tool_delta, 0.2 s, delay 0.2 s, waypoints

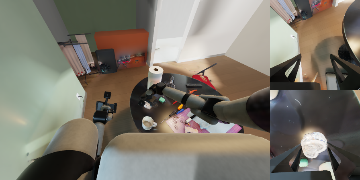R 106 627 453, 1 100 -1, -74 1 67, 69. L -206 563 396, -14 64 76, 98 21 -1, 89. Base. Camera 668, 0 72 70, 100 1 0

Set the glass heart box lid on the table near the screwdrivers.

R500498472500500500494 L500500500500500500499 B500500500
